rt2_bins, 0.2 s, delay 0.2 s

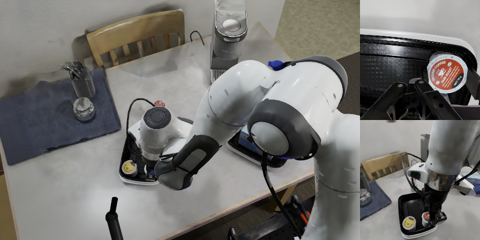R 483 253 59, 12 6 -99, -86 50 -8, 50. Camera -49 413 1159, 50 -25 -83, -45 -89 0

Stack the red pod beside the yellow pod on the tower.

0 141 120 150 127 130 137 227
